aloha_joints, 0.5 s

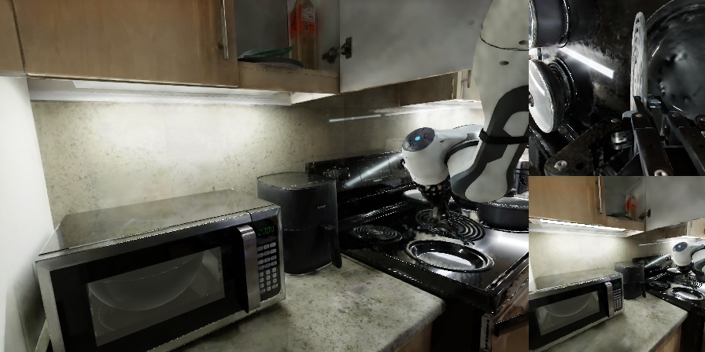R joints 32 19 -69 -133 -63 159 21, 456 -399 194, 6 -72 -69, -7 69 -72, 15. Camera 163 485 455, 80 -58 -15, -59 -81 -5
[0.566, 0.329, -1.208, -2.329, -1.106, 2.781, 0.364, 0.17]

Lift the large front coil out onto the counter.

[0.559, 0.348, -1.209, -2.324, -1.117, 2.798, 0.392, 0.00]
